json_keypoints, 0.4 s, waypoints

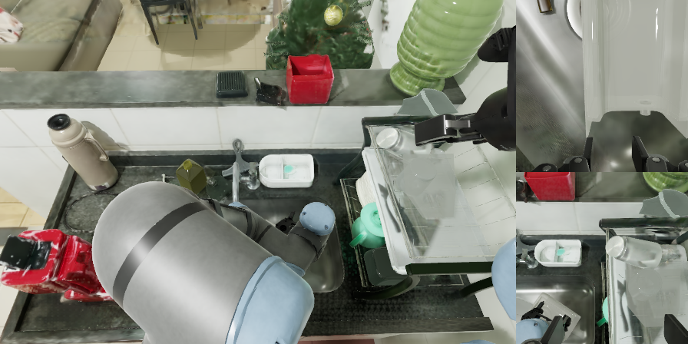R 373 -339 547, 49 -2 -87, -1 -100 2, 88. L 336 -185 2, -4 -3 -100, 84 -54 -2, 38. Camera 83 -30 901, 55 -2 -84, -3 -100 1
{"right": {"points": [315.1, -336.5, 651.5, 373.6, -285.0, 545.6, 373.1, -392.6, 547.6]}, "left": {"points": [340.6, -181.3, 121.6, 359.9, -200.6, 1.2, 311.2, -169.0, 2.3]}}

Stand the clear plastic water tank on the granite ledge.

{"left": {"points": [317.3, -162.6, 124.1, 338.5, -185.2, 4.6, 289.9, -153.5, 4.1]}}
